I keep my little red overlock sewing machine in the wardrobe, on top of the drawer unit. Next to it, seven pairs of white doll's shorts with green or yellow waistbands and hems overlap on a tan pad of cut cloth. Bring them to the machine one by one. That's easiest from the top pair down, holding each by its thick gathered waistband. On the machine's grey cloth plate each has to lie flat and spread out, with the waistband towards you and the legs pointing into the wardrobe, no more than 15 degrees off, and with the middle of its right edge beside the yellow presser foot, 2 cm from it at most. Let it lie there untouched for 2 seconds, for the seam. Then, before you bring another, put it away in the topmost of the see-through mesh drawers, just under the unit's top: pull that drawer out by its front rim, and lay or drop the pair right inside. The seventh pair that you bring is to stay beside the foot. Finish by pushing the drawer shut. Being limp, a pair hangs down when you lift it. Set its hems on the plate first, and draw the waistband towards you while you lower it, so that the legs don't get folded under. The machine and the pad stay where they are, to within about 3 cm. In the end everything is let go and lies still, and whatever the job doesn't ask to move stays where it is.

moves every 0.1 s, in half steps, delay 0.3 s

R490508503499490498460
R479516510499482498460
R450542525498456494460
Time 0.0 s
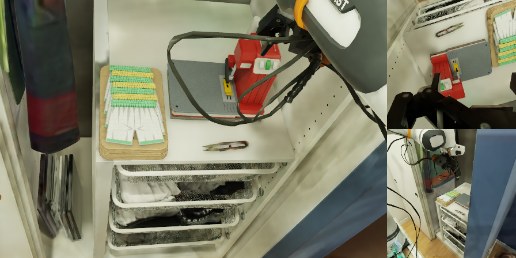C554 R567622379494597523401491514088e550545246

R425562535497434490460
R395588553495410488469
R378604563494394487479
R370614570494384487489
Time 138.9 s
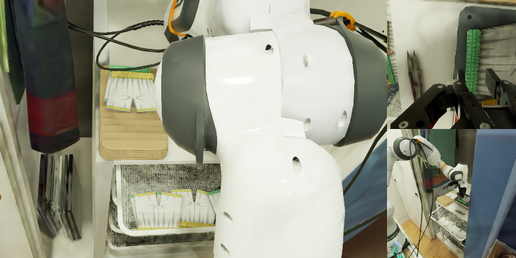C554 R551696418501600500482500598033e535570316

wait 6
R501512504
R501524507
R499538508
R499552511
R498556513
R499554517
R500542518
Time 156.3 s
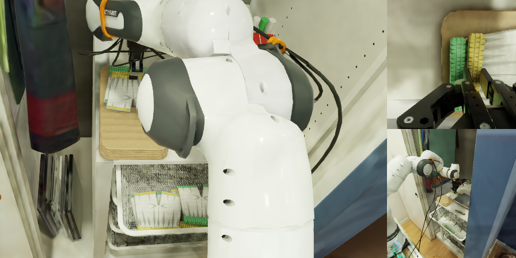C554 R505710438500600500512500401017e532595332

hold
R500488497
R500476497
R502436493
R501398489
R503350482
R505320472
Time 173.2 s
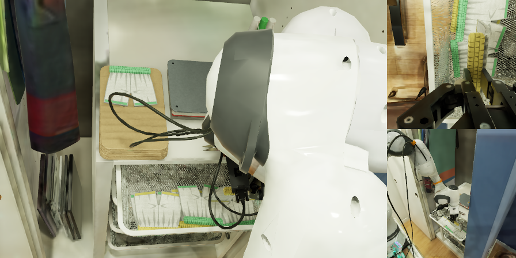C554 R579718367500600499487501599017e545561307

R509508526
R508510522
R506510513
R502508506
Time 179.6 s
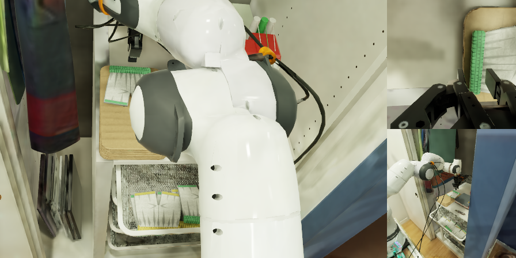C554 R503701447500600499511499401033e530604335

R500498494
R500498494
R500498494
R500498494
R500498494
R502508490
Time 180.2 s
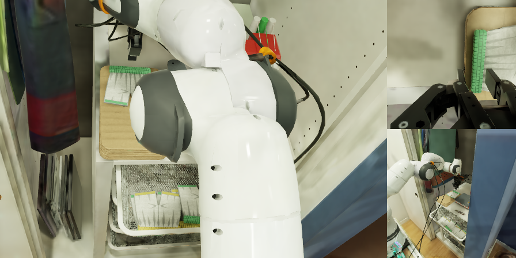C554 R503701447499600500510500401033e530604335

R501516486
R501532480
R502542477
R501546480
R503544485
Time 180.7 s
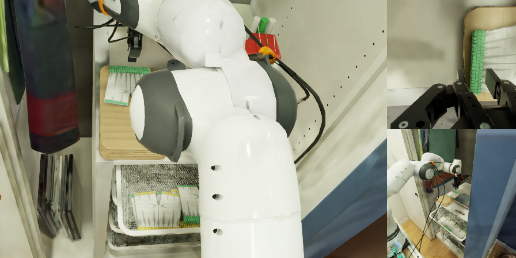C554 R503703446500600499510499401033e530604335

R502536490
R502528496
R501518502
R500512503
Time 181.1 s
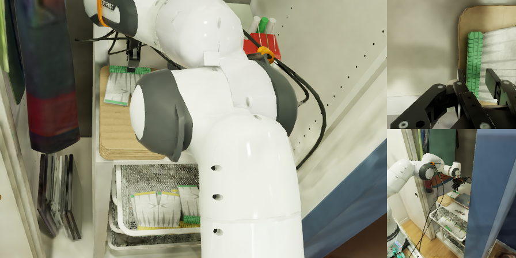C554 R503709444500600499510499401033e530603334

R500508506
R500508506
R500508506
R500508506
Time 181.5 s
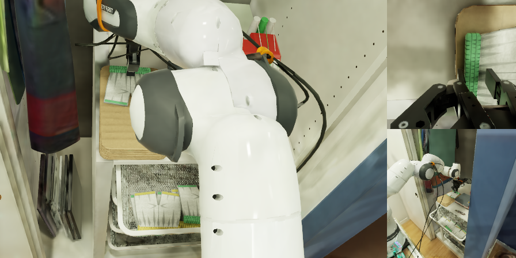C554 R503711443500600499510499401033e530603335

R500508506
R501508504
R500506503
R500504503
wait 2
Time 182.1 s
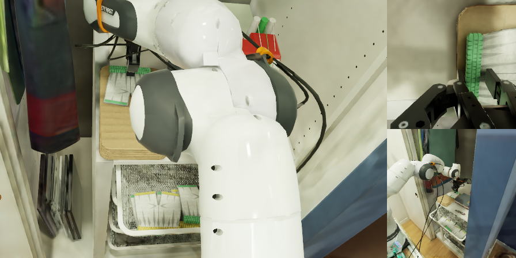C554 R503712443500600499510499401033e530604335

hold
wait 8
R500500500500500500467
R502500499500500500467
R502500499500500500471
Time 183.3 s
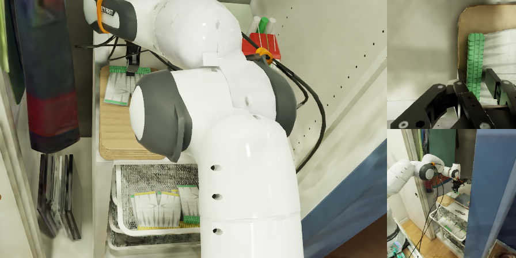C554 R503711444500600500510500401033e530604335

R502500499500500500481
R502500499500500500483
R502500499500500500483
R502486499500500500483
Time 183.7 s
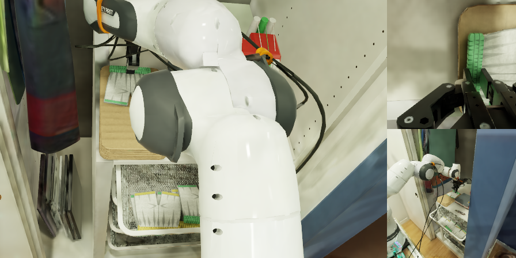C554 R503711444500600500510500401017e530604335

R500472497
R502430493
R502390487
R505348478
R505320466
R507326459
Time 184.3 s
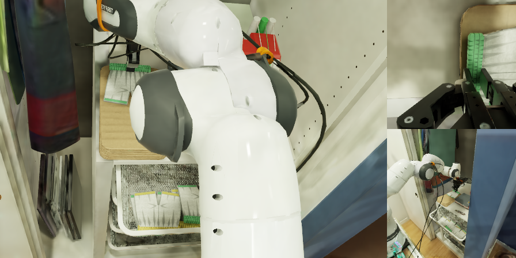C554 R503709445499600501510501401017e530602334

R511344454
R516392454493510498490
R523432459494520500490
R528464465494550500490
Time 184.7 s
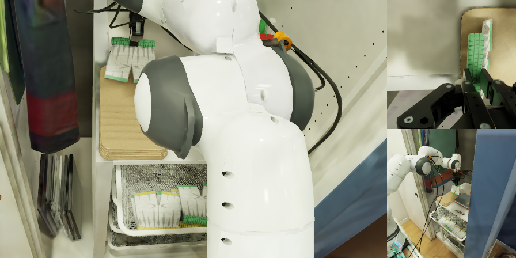C554 R503682446500600503510503401017e531592330

R532480470494576500490
R537486473493600501490
R539484475494614502490
R539484475495622504490
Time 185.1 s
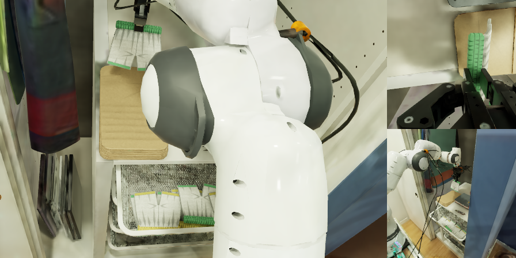C554 R506674444501600502490502401017e533586327

R540482476495626504490
R539484477497628505490
R539484477498630504490
R537486479498624504490
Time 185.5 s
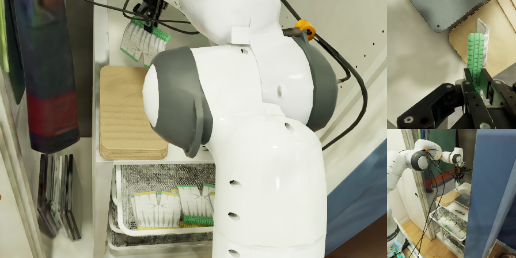C554 R514673445502600501435502424017e533585327

R533488480498616504490
R531490481498604504490
R530492482498596504490
R538494483500602506490
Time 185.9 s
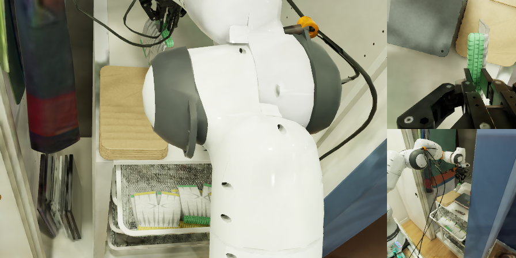C554 R520673445502600501404502471017e533584327

R548496485500612506490
R555500487500620506490
R560502490501626504490
R557506490501624504490
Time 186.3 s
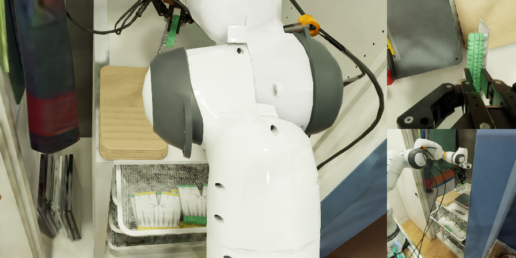C554 R527673445502600500405502530017e533584327

R553510494501622504490
R540514492501608504490
R531516490501594504490
R523524478501568504490
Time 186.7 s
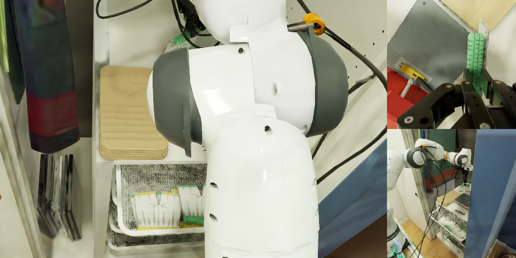C554 R538673445502600500441501581017e534584327

R521530466501546504490
R519546442501526504490
R516554420500514506490
R512558400498508507490
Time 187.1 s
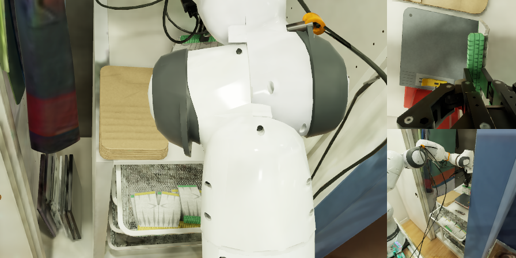C554 R545676445502600500476501597017e534584326

R510556386498504507490
R508554380499502508490
R508552377499500508490
R505542390499500508490
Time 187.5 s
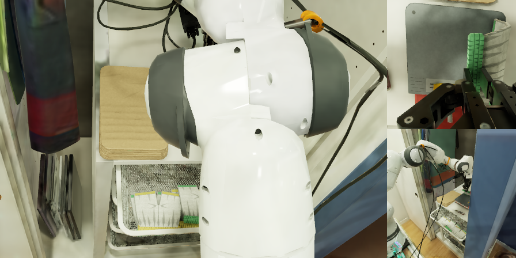C554 R549687437504600500482501598017e533581324

R503534402499498508490
R497520426501498510490
R493514446502498509490
R490510464502498509490
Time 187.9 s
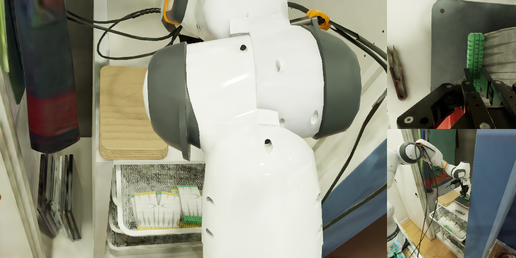C554 R552697425504600499483502599017e533576321

R486510475502498509490
R483510480501498507490
R484510485501498507490
R485508486501498507490
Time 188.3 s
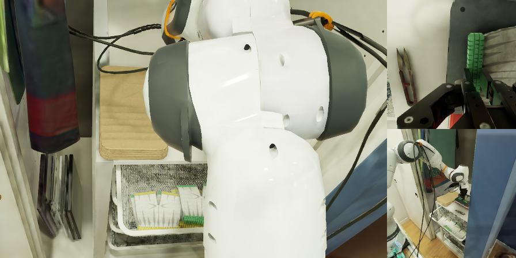C554 R553701421503600499483501599017e532575320

R490506488501498507490
R491504489501498507490
R491502489501498507490
R492502491501498507490
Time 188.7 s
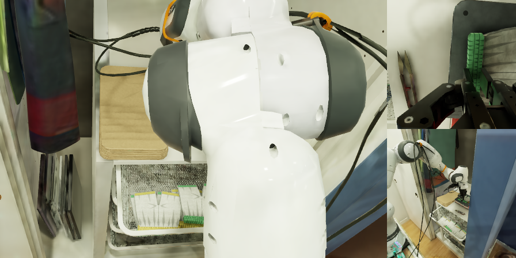C554 R552702420503600499483501599017e532575320

R492500491501498507490
R494500490
R496498493
R498496494
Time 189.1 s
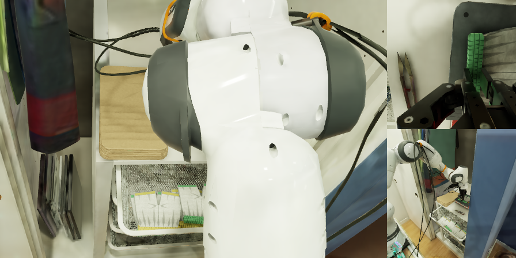C554 R551703420501600499483501598017e532575320

R498494494
R499492496
R497492497
R497494497
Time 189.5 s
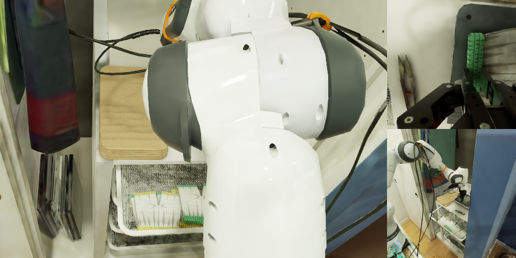C554 R551704419500600499482501598017e532575320

R499496498
hold
hold
hold
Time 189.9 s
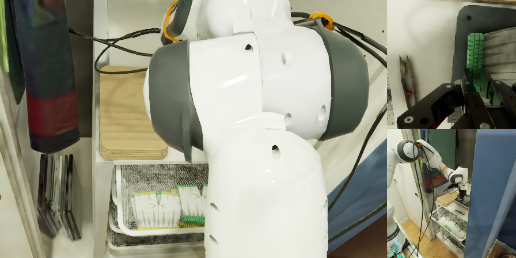C554 R551703419500600500482500598017e533574319

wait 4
R501500502499500498516
R501500502499500498516
R501500502499500498516
R501500502499500498508
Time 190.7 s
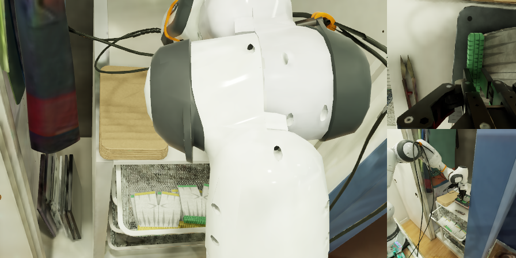C554 R551702419499600500482500598017e533574319

R500486500
R502474499
R502452490
R504434483
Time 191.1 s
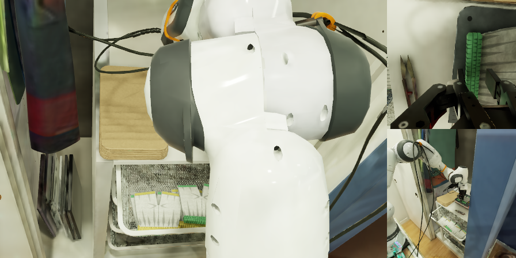C554 R551702419499600500482500598033e533573319

R507438459499490498500
R509450437499480498500
R511472409499468498500
R512486392499460498500
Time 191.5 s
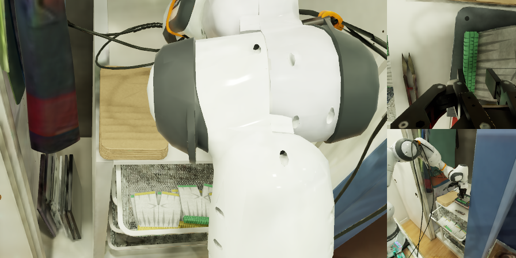C554 R551696419499600500481499598033e534570316

R510492401500464497500
R510494399502464499500
R509494397503462497500
R508492408503464497500
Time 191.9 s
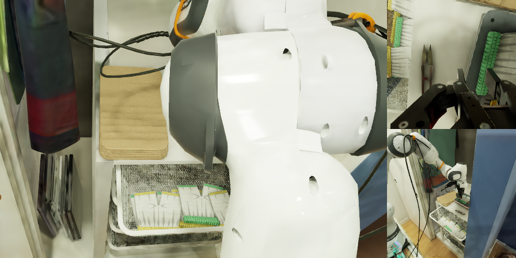C554 R553693409499600499467501594033e536564310

R507494404504462499500
R507492401503460500500
R507494413503466500500
R508498408503464500500
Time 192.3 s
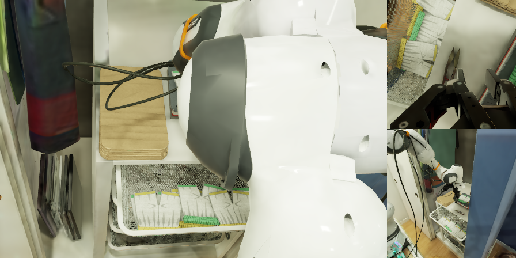C554 R555694395500600498449501586033e539558302

R513504407503460500500
R513504423503466500500
R516512420501464502500
R517518419501462502500
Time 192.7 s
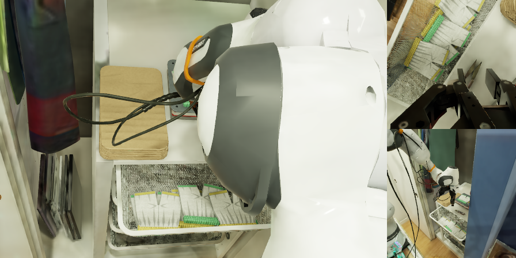C554 R555695384500600498435502576033e542554296

R516516433501468502500
R517520428500466500500
R517522425500462500500
R515518437503466500500
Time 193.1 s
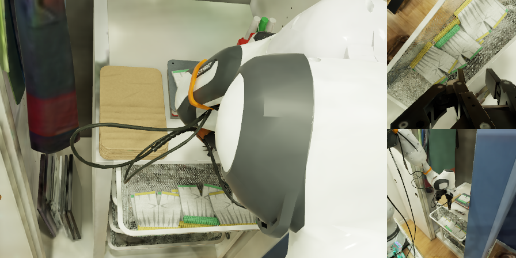C554 R557698371499600496421502561033e545551290

R515522432501464502500
R514524427501462502500
R513518439501468502500
R514522433501464502500
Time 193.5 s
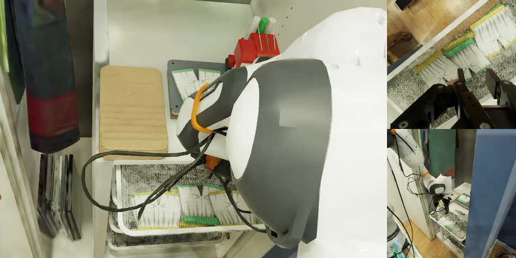C554 R558703360500600494411502546033e546550288

R514524427501462502500
R512518440501466502500
R515522434501464502500
R515524432501462502500
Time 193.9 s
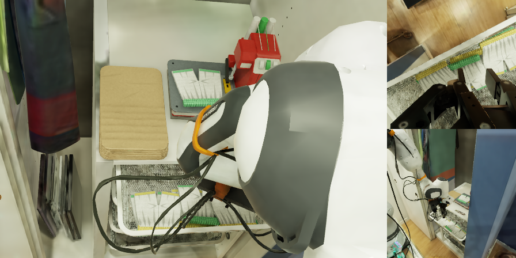C554 R560707350500600492404502529033e547550287

R513518444503468500500
R514522449503470500500
R512526456501468502500
R511540464503472500500
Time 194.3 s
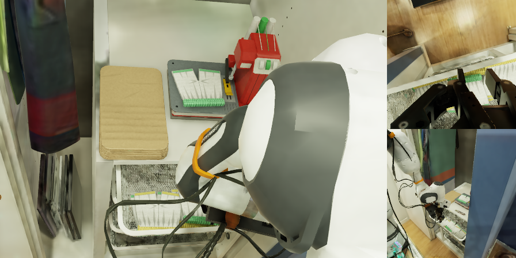C554 R561712339500600490401501511033e548550287

R514552470503480500500
R515576484504486499500
R518594493504488499500
R517582498502492499500
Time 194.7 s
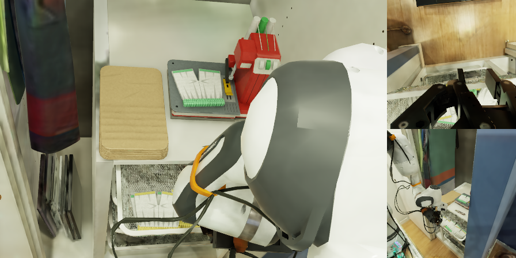C554 R561715333500600491400500498033e548550289

R515592505502494499500
R513598515502496499500
R510580518
R510584521503496500500
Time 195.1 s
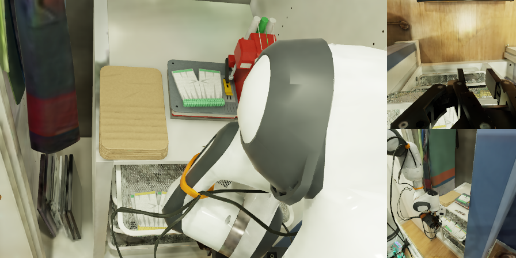C554 R561726329500600493401500490033e551557301

R509586526
R505570543506496500500
R504554557507498499500
R502536570508498501500
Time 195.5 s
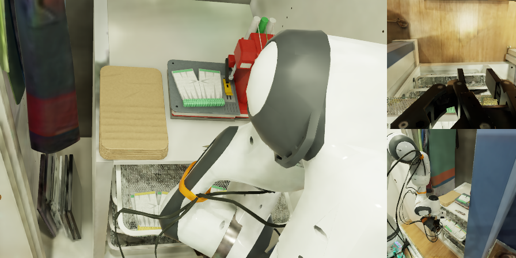C554 R561734330500600494401500488033e555565311

R501522575510500499500
R501512578513500500500
R500510577516502500500
R497510582523502502500
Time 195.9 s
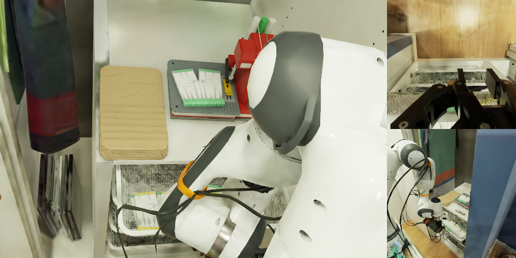C554 R561741338500600497401499486033e558572318

R496510590528502502500
R493508606534502505500
R491506616536504506500
R491504621539504506500
